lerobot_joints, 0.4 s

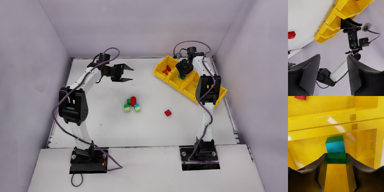R joints 0 141 126 -53 -13 -39, 543 -289 50, 37 23 -90, 65 -76 7, 31. L joints -13 110 90 -34 38 -96, 433 74 193, 32 -69 -65, 84 -11 53, 52. Camera -171 6 947, 51 -1 -86, -2 -100 0
{"right_j1.pos": -0.4, "right_j2.pos": 140.6, "right_j3.pos": 125.7, "right_j4.pos": -53.1, "right_j5.pos": -13.2, "right_j6.pos": -39.2, "right_grip.pos": 33, "left_j1.pos": -13.2, "left_j2.pos": 109.7, "left_j3.pos": 89.8, "left_j4.pos": -34.1, "left_j5.pos": 37.6, "left_j6.pos": -95.6, "left_grip.pos": 55}

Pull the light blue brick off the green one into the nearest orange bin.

{"right_j1.pos": 0.2, "right_j2.pos": 138.6, "right_j3.pos": 131.4, "right_j4.pos": -61.0, "right_j5.pos": -12.8, "right_j6.pos": -38.1, "right_grip.pos": 0, "left_j1.pos": -13.2, "left_j2.pos": 109.7, "left_j3.pos": 89.8, "left_j4.pos": -34.1, "left_j5.pos": 37.6, "left_j6.pos": -95.6, "left_grip.pos": 55}
